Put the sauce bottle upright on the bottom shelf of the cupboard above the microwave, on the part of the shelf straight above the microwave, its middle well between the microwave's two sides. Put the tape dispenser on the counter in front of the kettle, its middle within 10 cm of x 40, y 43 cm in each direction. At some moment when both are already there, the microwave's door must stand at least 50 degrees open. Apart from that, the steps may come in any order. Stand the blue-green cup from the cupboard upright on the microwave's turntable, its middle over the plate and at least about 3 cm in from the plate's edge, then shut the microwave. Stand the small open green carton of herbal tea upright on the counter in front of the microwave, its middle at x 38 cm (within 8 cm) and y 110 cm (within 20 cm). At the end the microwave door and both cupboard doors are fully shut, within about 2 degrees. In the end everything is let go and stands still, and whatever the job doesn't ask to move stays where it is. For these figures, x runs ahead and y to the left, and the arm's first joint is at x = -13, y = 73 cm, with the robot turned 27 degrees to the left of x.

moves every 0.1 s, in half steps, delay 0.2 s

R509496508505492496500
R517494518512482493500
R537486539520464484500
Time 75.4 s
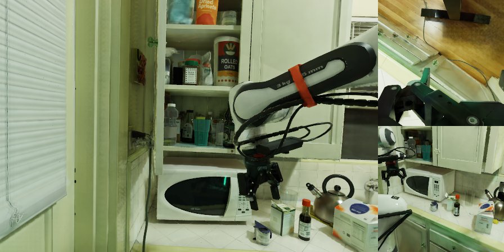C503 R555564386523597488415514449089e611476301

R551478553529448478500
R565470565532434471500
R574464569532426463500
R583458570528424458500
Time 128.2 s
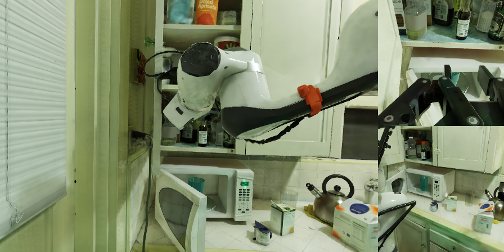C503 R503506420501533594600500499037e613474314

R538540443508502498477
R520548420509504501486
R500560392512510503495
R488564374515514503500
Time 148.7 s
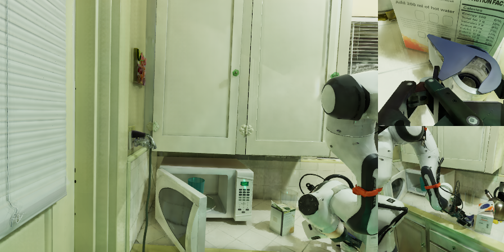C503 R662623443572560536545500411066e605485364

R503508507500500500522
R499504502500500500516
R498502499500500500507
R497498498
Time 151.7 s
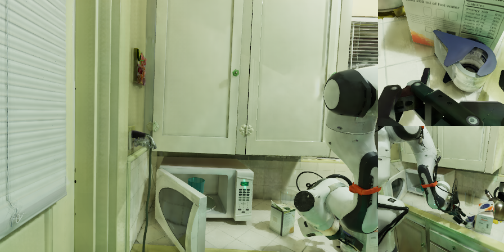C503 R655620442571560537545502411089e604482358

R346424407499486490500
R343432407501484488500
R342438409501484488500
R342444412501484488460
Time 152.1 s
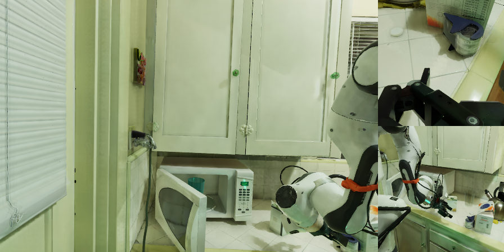C503 R631610432570558542550502414089e604475340

R344448417502482487460
R341454421503482488460
R339460424503480488460
R338466426503480488460
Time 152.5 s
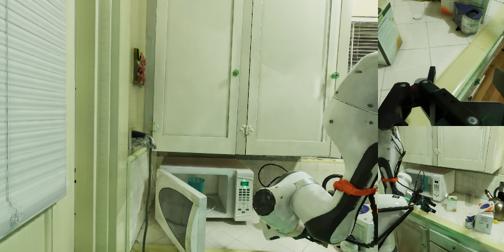C503 R602602417568552552559502420067e604473327

R334472428503482488460
R329474432505484489460
R322480435504484491460
R316490433504486491469
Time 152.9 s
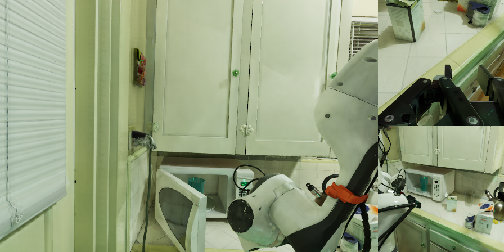C503 R579596406563547562569502428031e601473323

R315498432504488491478
R310504431504490491487
R309508430502490489500
R305512435502488489500
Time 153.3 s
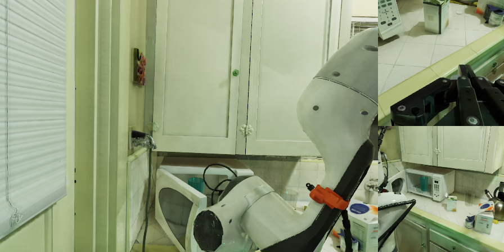C503 R556591397558542570576503435002e594474324

R303512438502488489500
R301512452505486489500
R300510465507482490500
R308506492508478488500
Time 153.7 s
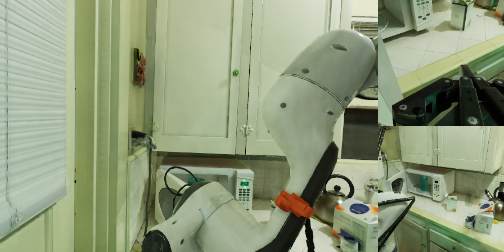C503 R526587388550537578583503445000e577478329

R319504512509476487500
R359504536507478486500
R392504551504480486500
R436506563503484488500
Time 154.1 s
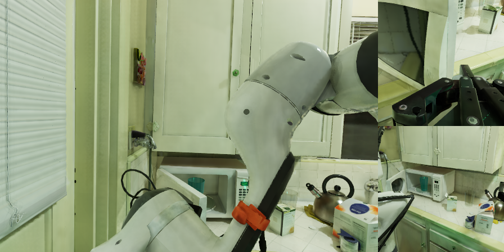C503 R501584388540530587590504457000e565484332

R467506572502486489500
R494510566498486492500
R512516558494486494500
R533518544494486494500
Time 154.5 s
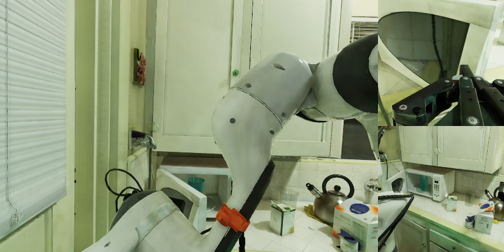C503 R495582397535524591593503464000e562486335

R549514535493486496500
R563510535493484496500
R575508538494484498500
R598508558494482498500
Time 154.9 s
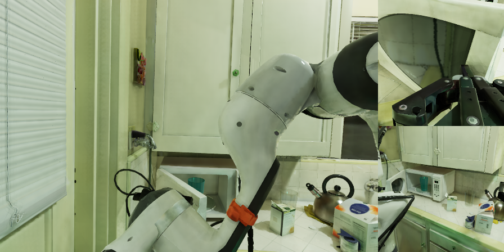C503 R500583404532524592594501467000e565484336

R615508572494480501500
R628508593494478501500
R634508601494476501500
R628508611493476503500
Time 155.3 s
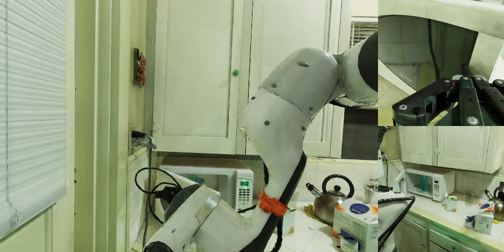C503 R516583415524523594597500476000e578479334

R620508616493478503500
R604508622493478503500
R592508626493480503500
R574510626493480503500
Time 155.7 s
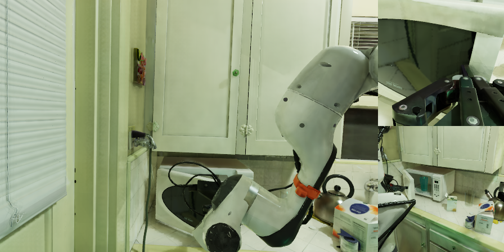C503 R535583435513523596599499487000e590475333

R562512628493482503500
R543512623494484501500
R529514623494484501500
R513520614494486501500
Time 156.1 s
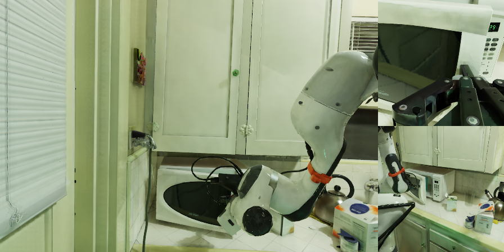C503 R547582451505524597600499495000e595475335

R506528607494488501500
R498532590493492500500
R493534575493492500500
R491534564492494502500
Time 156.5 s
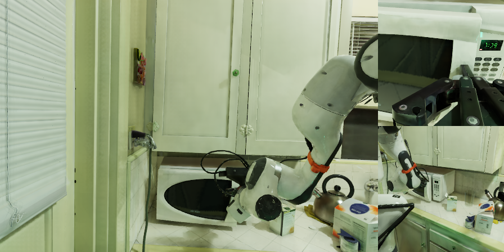C503 R552580465499523597600500502000e595476340

R490534558492496502500
R492534552493496500500
R492532545493496500500
R492532540494496501500
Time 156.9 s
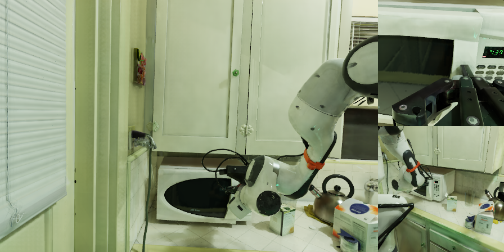C503 R552580471496524597600500504000e594477344

R493530536494496501500
R493528529494498501500
R493526524493498500500
R494526520493498500500
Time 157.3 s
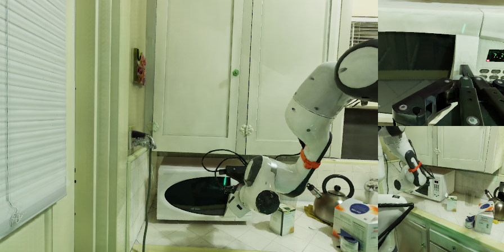C503 R552581474495523597600500505000e592478346

R495524518493498500500
R495524518493498500500
R495524518494498501500
R496522517
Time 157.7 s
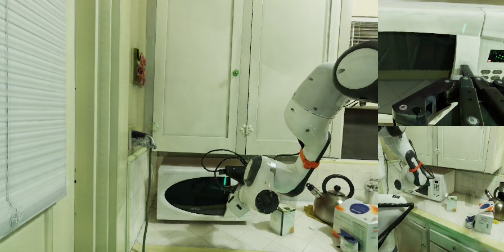C503 R551582475495524597600500505000e592478347

R497516512
R496512509
R498512511
R498512511
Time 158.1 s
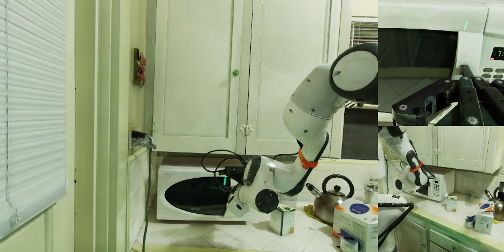C503 R551583476494525597600500506000e592478348

R499506490
R502502472
R511500447497506501500
R519496424496512499500
R538500410494526501540
R553498406494538498540
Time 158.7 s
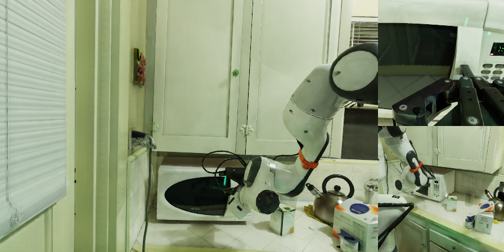C503 R552585474495527596600500505000e592478347

R575510416493552496540
R594522428492562494540
R603538446489570495540
R608548461488572497540
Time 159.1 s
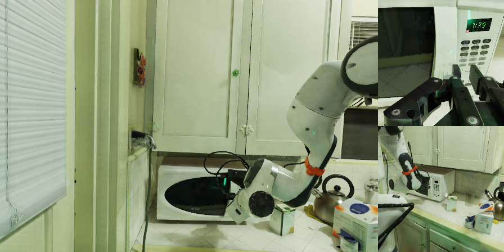C503 R559588465512532594599503486024e593477344

R608560476485574497540
R603568489485574497540
R595568498484570499534
R589568504484566499526
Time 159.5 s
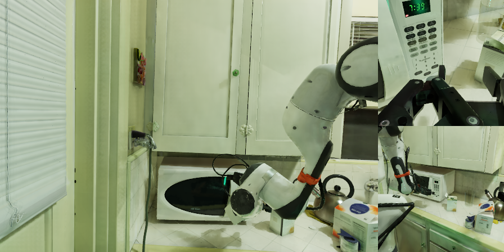C503 R574595460543539581587505451058e590478346

R575556507487554498517
R560544504488542497509
R538526497489526495500
R523512491492516494500
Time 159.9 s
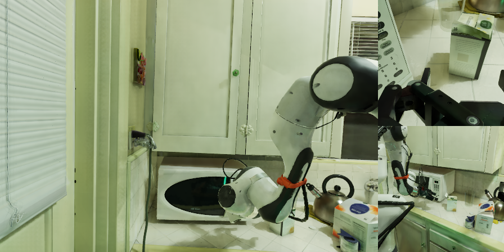C503 R586605461565545561567505426088e585483356

R514502486493510493500
R512496482493508493500
R513494480493508493500
R513496480493506493500
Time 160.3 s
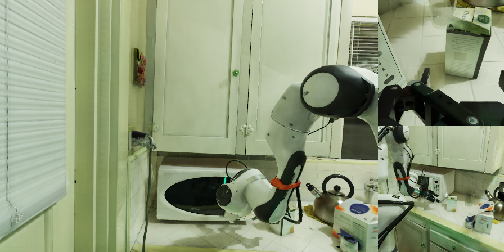C503 R588607463567546558564504423088e583485359

R508496484494504494500
R503496488496502495500
R499496490
R497496493
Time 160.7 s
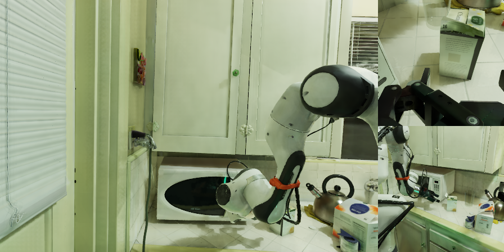C503 R590607461570546555561501421088e583485359

R498498496
hold
hold
hold
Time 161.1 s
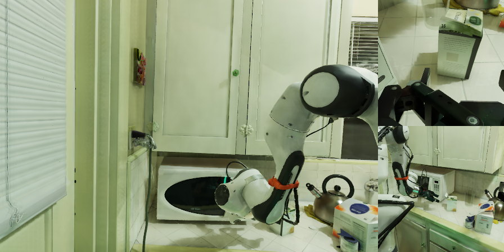C503 R589606461570546554561500421088e583485360

R517508511500502500500
R531518526500504500500
R562536548500506500500
R585554571500506500500
R584562580
R574566580
R558562572
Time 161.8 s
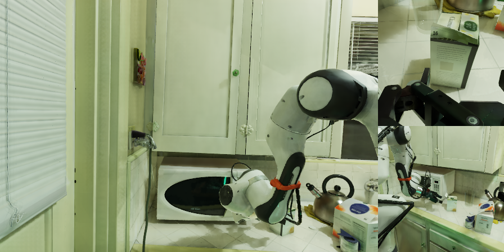C503 R598609464573545551558498418088e583487362

R544554563504494505500
R529544553504494505500
R521538545506494506500
R510528535506496506500
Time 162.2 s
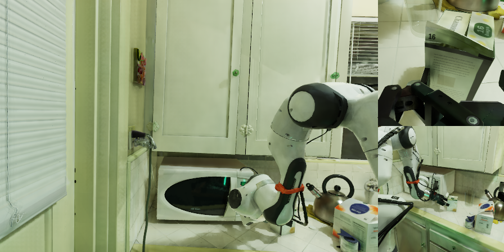C503 R608615471574545550557497418088e584492370

R503524528506496506500
R501520524506496506494
R500518522506496506494
R501518520506496506491
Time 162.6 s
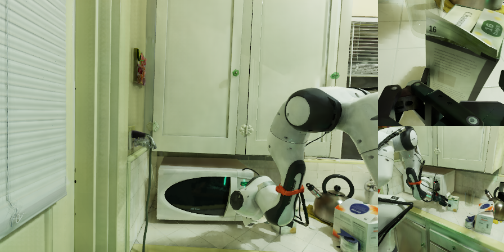C503 R609617474574545550557497418088e584494372

R501518517504496505500
R500514514504496505490
R500508507502498504494
R496500502502498501461
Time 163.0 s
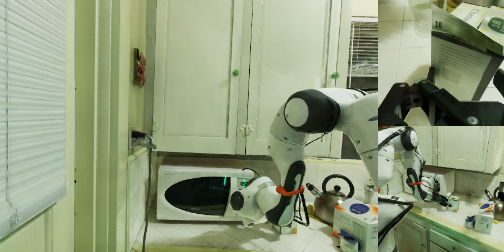C503 R609619475573545551558499419077e583494373

R494494498502498501465
R494494498500498500468
R494494498500498500478
R494494498500498500487
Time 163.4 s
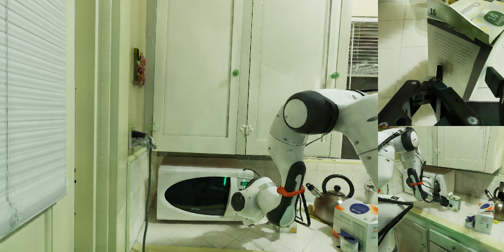C503 R609619475573546552558500419055e583495373

R494494498500498500495
R494494498
R494494498
R495494497
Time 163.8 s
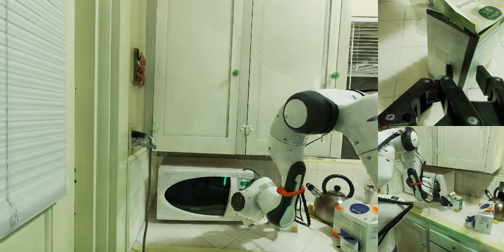C503 R609619476572546552558500419037e583495373

R495494497
R498494496
R499494497
R501496496
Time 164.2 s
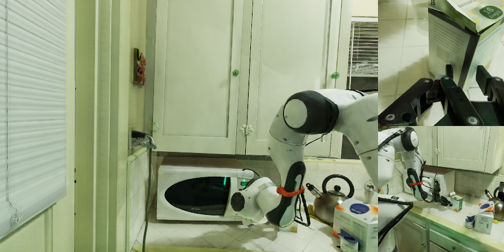C503 R608619476572545552559500419037e583495373

R501496496
R502498494
R502500494
R502500494
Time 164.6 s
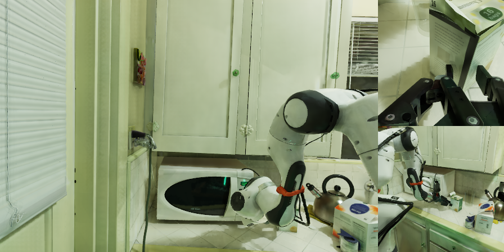C503 R608618476572545553559500419037e583494373

hold
hold
hold
hold
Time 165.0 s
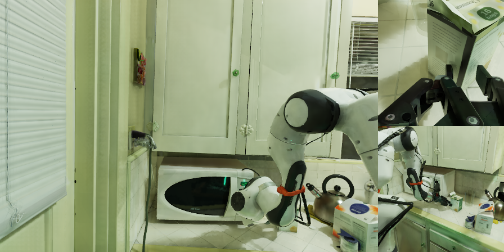C503 R608618475572546552559500419037e584494373

hold
R497500505501498498540
R496500507502496497540
R492500509504494498540
R492502509505494496540
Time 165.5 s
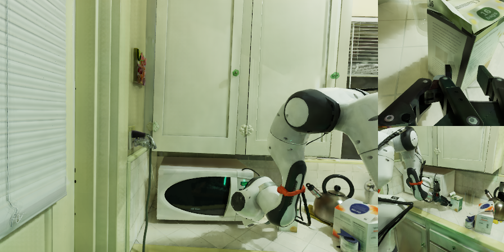C503 R608618475572545553560499420044e584494373

R492502509505494496532
R494504508505494496523
R497504512505494496514
R500504514505494496506
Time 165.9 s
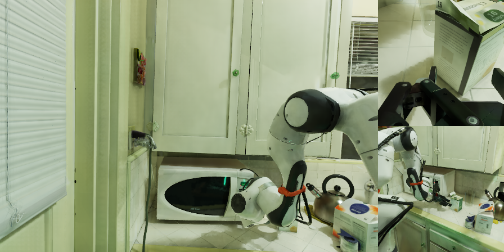C503 R607618476570544556563499422078e583494372

R516506523505496496500
R529506532
R544510539
R551512546
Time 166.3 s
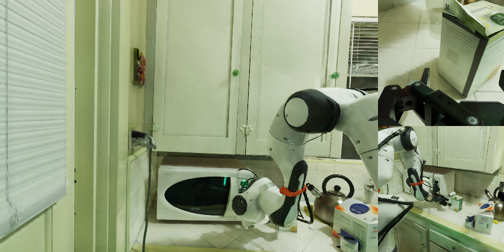C503 R606617478569542560566499425089e583494373

R553516554
R552520559
R549522559
R500500500500500500500
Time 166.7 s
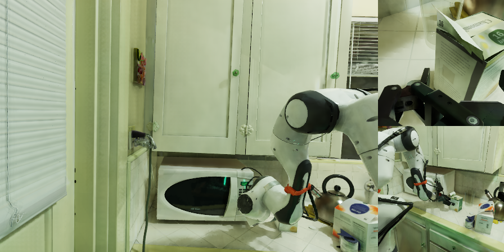C503 R613616481569541560566499425089e585494373

R500500500
R498500496
hold
hold
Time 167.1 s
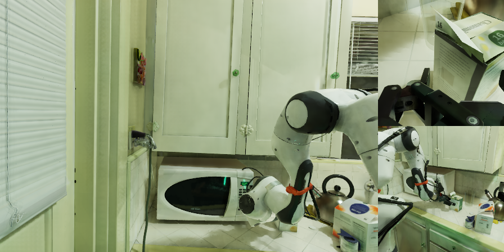C503 R613616482568541561567499426089e585494374

hold
R504500498
R498502496500496500500
R494506494500488500500
R490510493500482500500
R487512494502476501500
R486512496501476503500
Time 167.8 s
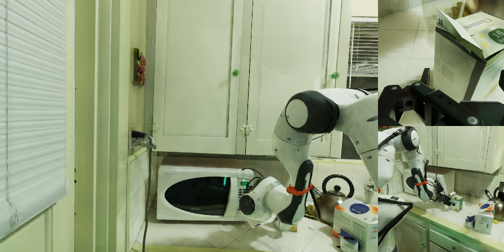C503 R612616481567540562569498427089e585494373

R486512496502476504500
R492506497502484504500
R496504499501490503500
R499502502501494503500
